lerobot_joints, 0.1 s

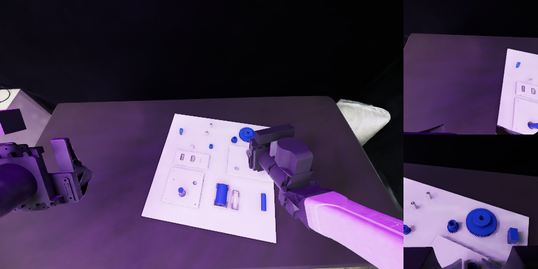R joints 7 103 43 29 -1 -1, 440 -193 36, 86 12 -50, 14 -99 0, 28. L joints -1 72 72 -43 0 -1, 333 243 231, 73 -1 -68, -1 -100 0, 74. Camera 210 -1 554, 52 -5 -85, -9 -100 0
{"right_j1.pos": 7.0, "right_j2.pos": 102.8, "right_j3.pos": 43.4, "right_j4.pos": 29.4, "right_j5.pos": -1.3, "right_j6.pos": -0.7, "right_grip.pos": 38, "left_j1.pos": -1.1, "left_j2.pos": 72.3, "left_j3.pos": 71.9, "left_j4.pos": -42.6, "left_j5.pos": -0.4, "left_j6.pos": -0.7, "left_grip.pos": 100}

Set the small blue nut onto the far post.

{"right_j1.pos": 7.0, "right_j2.pos": 102.8, "right_j3.pos": 43.4, "right_j4.pos": 28.9, "right_j5.pos": -1.4, "right_j6.pos": -0.5, "right_grip.pos": 39, "left_j1.pos": -1.1, "left_j2.pos": 72.3, "left_j3.pos": 71.9, "left_j4.pos": -42.6, "left_j5.pos": -0.4, "left_j6.pos": -0.7, "left_grip.pos": 100}
